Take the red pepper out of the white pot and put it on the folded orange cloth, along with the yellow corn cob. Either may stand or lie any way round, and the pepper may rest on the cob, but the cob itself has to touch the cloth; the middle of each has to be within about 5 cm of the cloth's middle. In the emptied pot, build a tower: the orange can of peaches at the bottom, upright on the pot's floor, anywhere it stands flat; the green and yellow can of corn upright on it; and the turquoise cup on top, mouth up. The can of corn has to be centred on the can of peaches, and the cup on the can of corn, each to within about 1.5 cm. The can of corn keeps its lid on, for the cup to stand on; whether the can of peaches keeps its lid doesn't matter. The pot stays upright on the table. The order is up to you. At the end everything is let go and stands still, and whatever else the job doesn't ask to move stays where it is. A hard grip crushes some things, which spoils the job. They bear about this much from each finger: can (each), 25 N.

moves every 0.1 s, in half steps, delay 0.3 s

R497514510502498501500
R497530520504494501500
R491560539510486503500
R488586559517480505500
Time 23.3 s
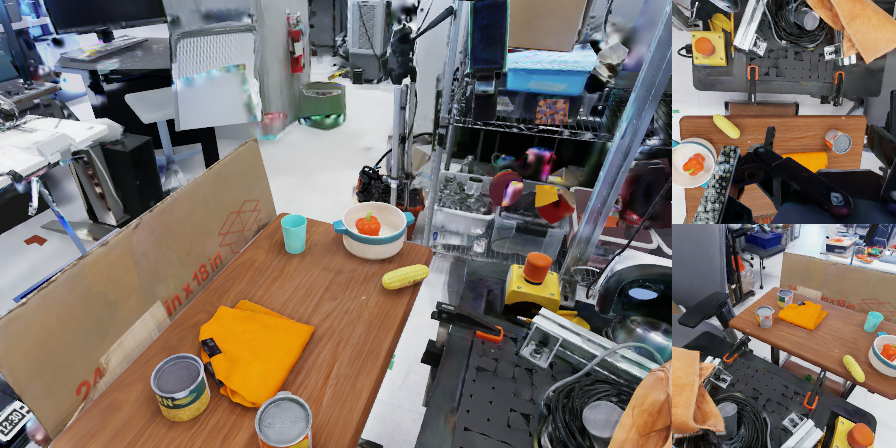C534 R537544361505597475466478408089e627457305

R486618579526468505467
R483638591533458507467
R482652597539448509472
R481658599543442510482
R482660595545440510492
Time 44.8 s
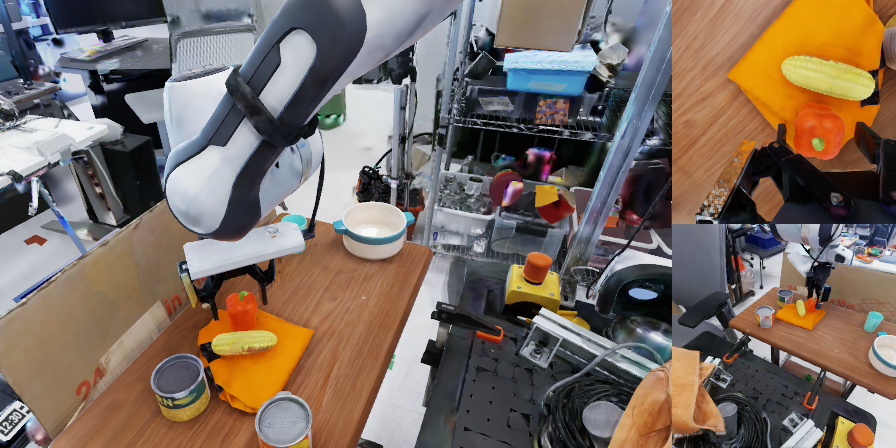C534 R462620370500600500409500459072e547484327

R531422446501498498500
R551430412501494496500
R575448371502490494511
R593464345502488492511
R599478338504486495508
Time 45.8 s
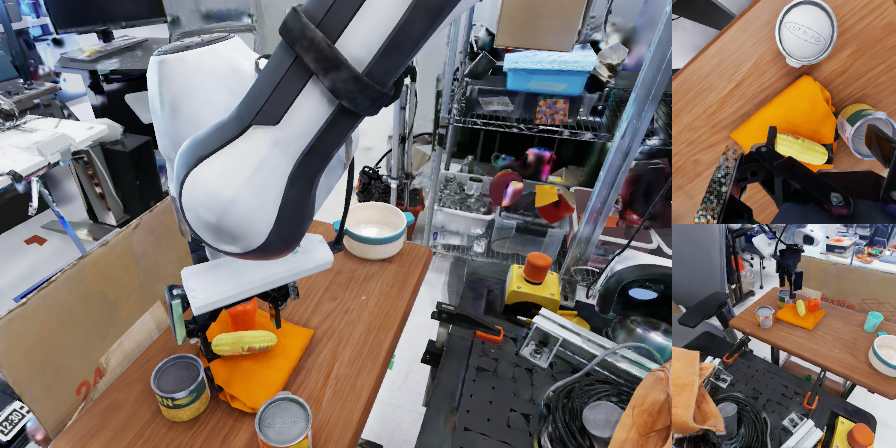C534 R470608340500600498414499450086e560470316

R542526460
R531526479
R521516493
R513510499
R510506501
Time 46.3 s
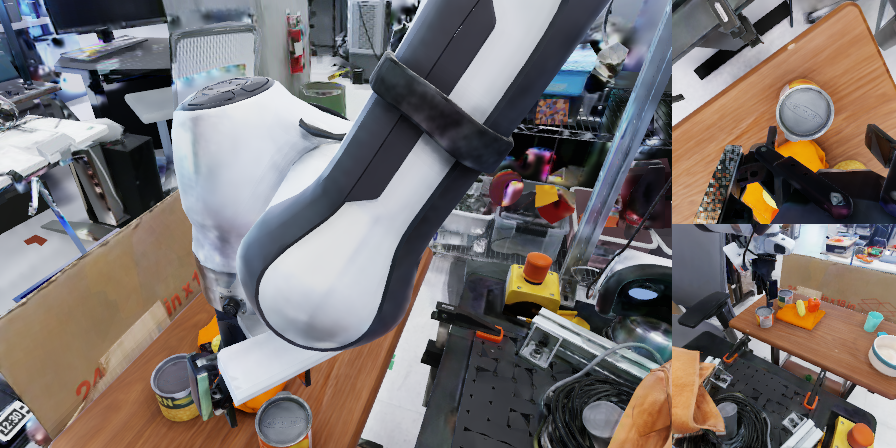C534 R480612324500600498416499445086e564467312

R508504502
R508504500
R508504500
R508502500
R506502502
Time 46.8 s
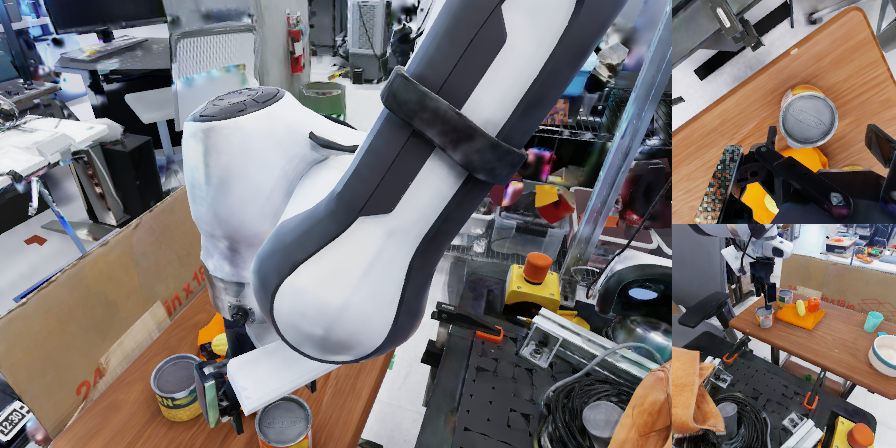C534 R481613324500600498416499445086e564467312

hold
R501498504
R499498504
hold
hold
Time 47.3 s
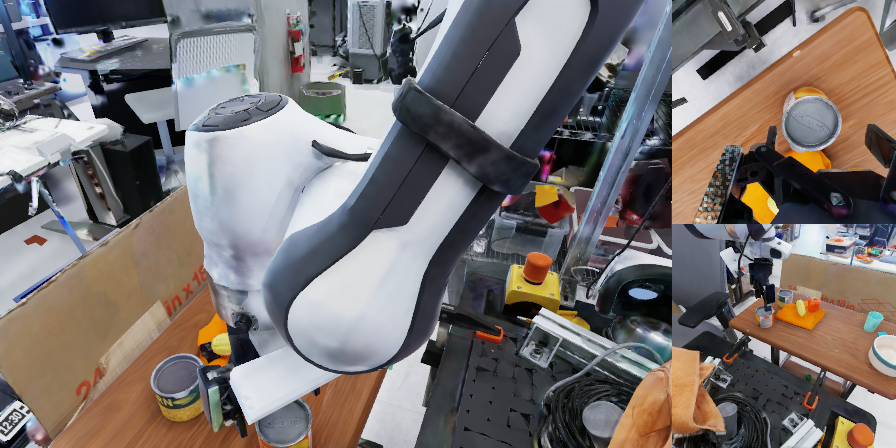C534 R482614323500600500416500446086e564467311

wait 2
R502512501
R505526504
R505540504
R505554504
R503554503
R499550502
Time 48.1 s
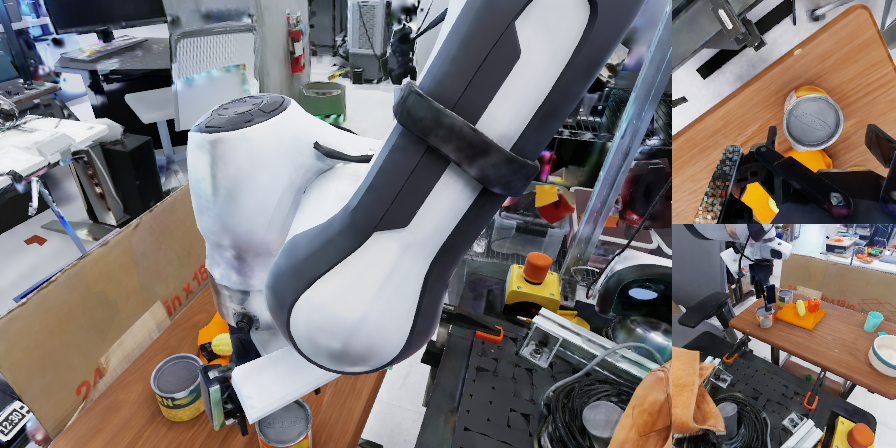C534 R482615324500600500416500446086e563468311

R498536501
R496522501
R494512500
R492508500
R492506498
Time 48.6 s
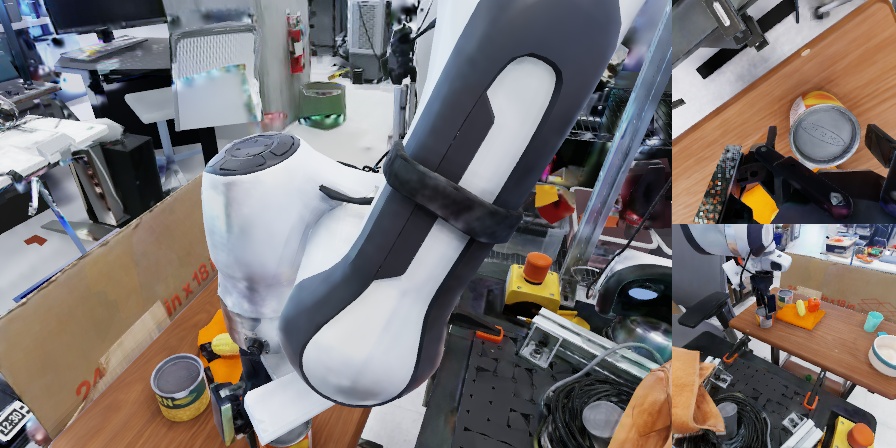C534 R484622324500600501416501446086e559470311

R494506498
R496506499
hold
hold
hold
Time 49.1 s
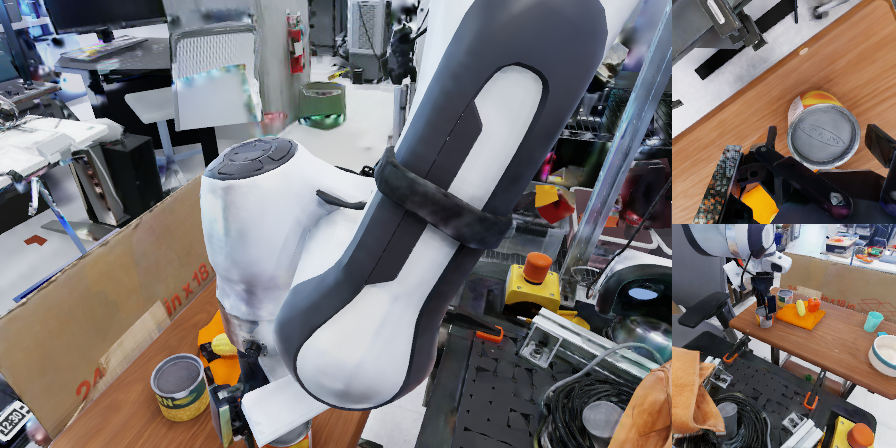C534 R483623324500600501416500446086e558471311

hold
hold
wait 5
R502496499500500500479
R502496499500500500479
R502496499500500500483
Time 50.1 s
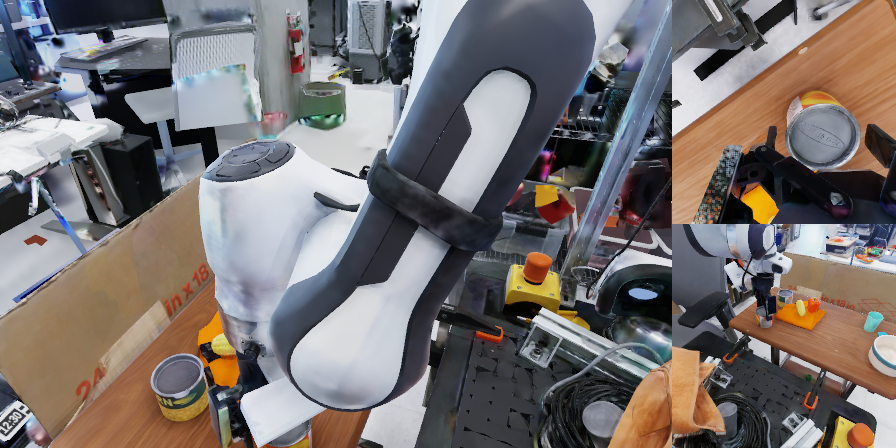C534 R483623324500600500416500446086e558471312

R502496499500500500493
R502480501
R503462503
R507436512
R514414523
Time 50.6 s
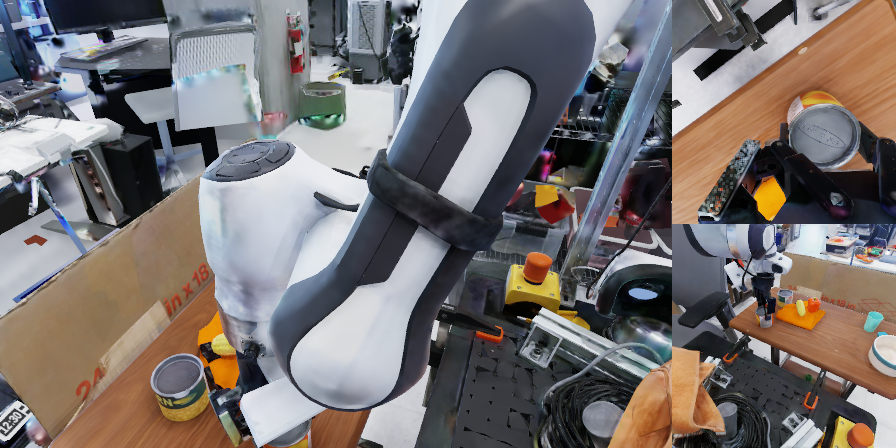C534 R482623324500600500416500446065e559471312

R520414533
R527422538
R529450529
R528472520
R525490509
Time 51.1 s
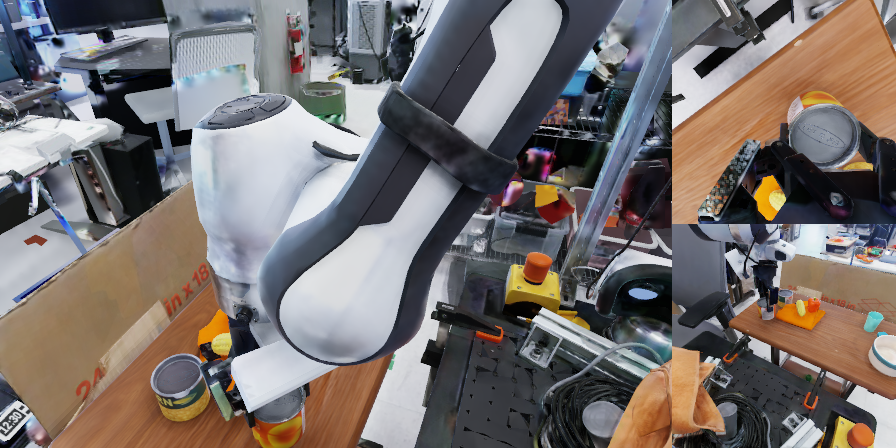C534 R481613327499600499416499446065e563467312

R521498506
R517498505
R515496506
R513496506
R509494505
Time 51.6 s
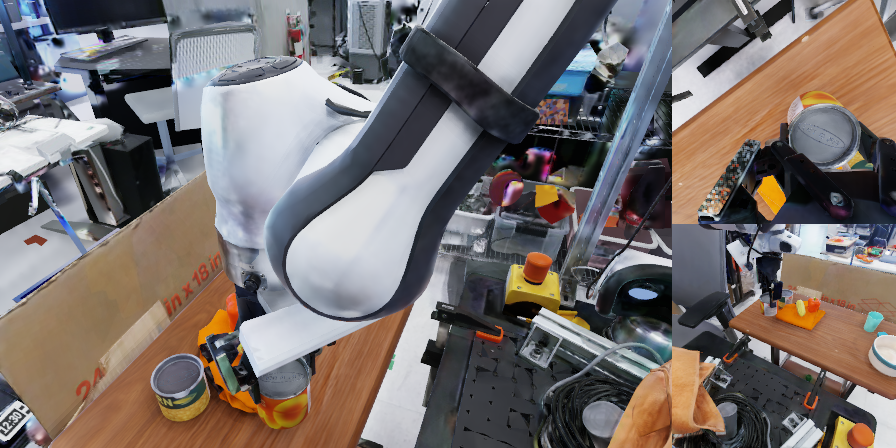C534 R483609329499600499416499447065e568465313

R505494504
R502496501
hold
hold
hold
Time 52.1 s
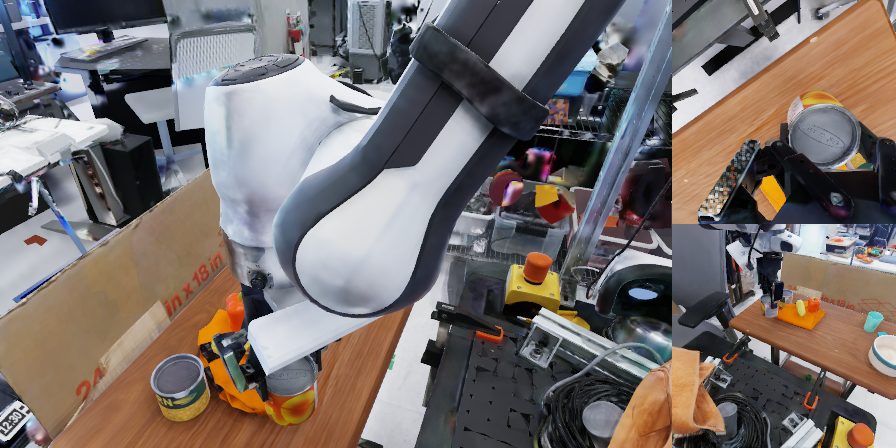C534 R485608330500600500416500445065e569464313

hold
hold
hold
hold
hold
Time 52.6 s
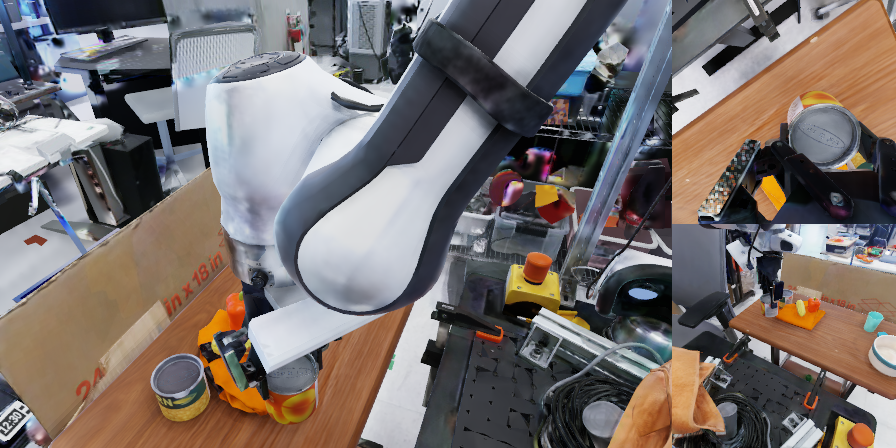C534 R485608330500600500416500446065e569464313

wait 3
R499486502
R501468504
R509454529
R516442554
R531442598499498502500
R543450630499494502500
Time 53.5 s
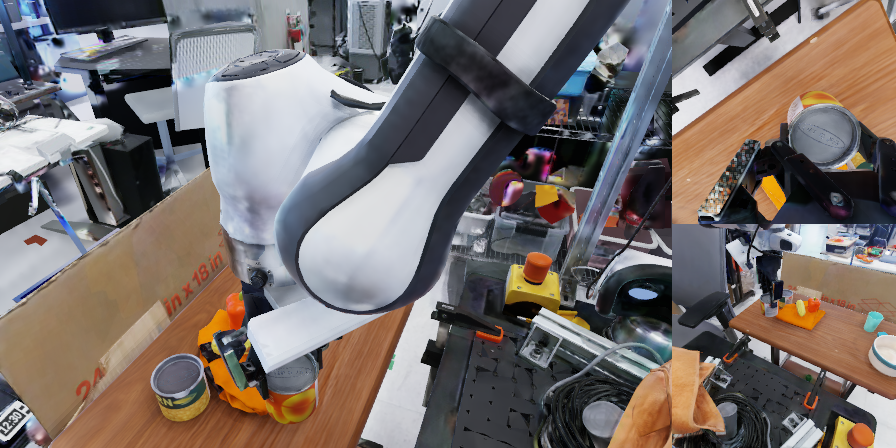C534 R485607330501600500416501446065e570464313

R556462657498492501500
R564474667498490499500
R564484667498490499500
R561490664498490501500
R553492662498488501500
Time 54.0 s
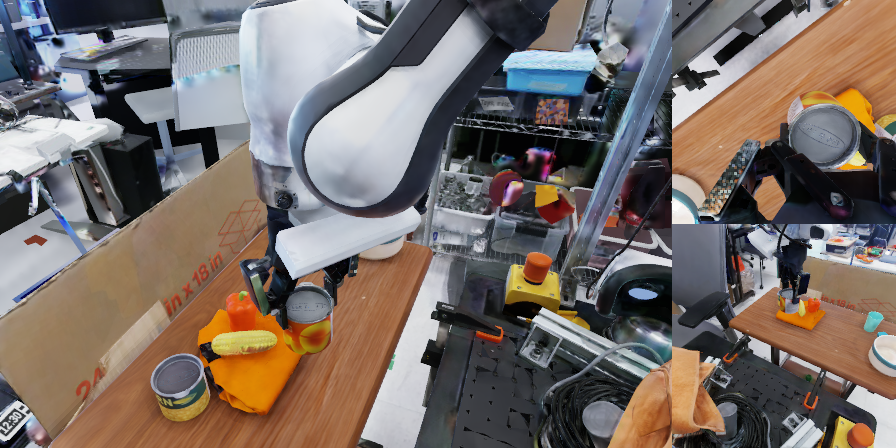C534 R492598354500600501416501446065e577461318

R548496665498488501500
R541502667496490501500
R538508670496490501500
R534516669496490501500
R532520669496490501500
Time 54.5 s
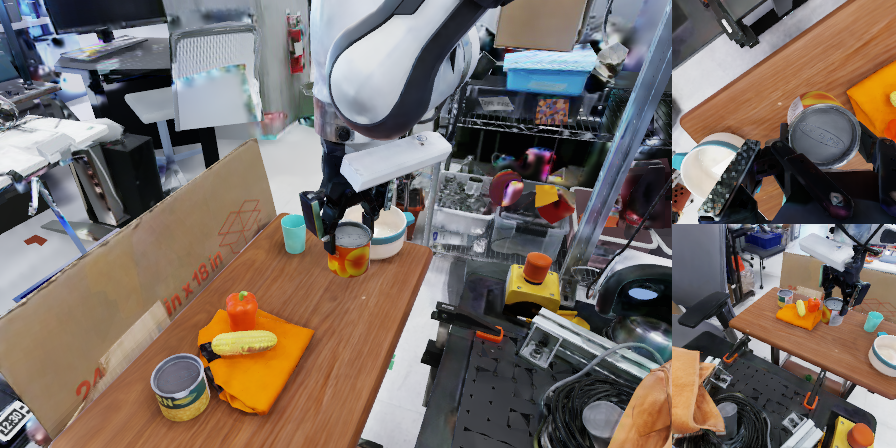C534 R506596386500600502418502443065e579462325

R528526655496492501500
R521530643498492501500
R513536618498494501500
R506538599497494503500
R497540570495494503500
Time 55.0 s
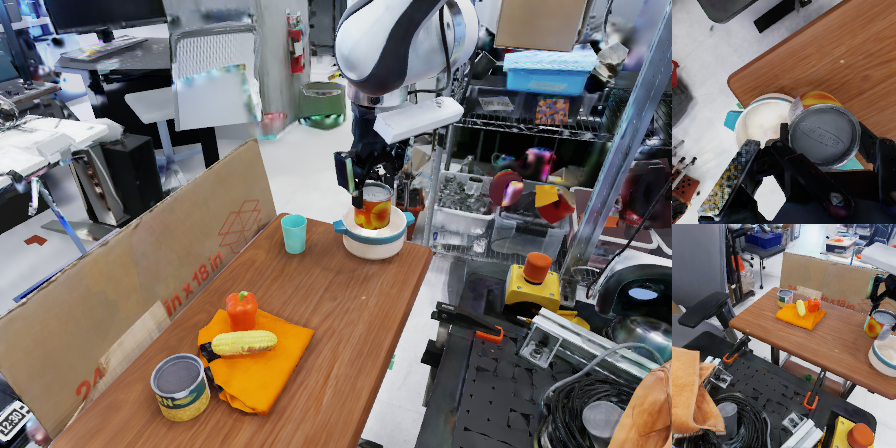C534 R516597415501600502419502441065e574466334

R492540550495494503500
R486532529495494503500
R483522518497494503500
R481514509496496505500
R481508507496496505500
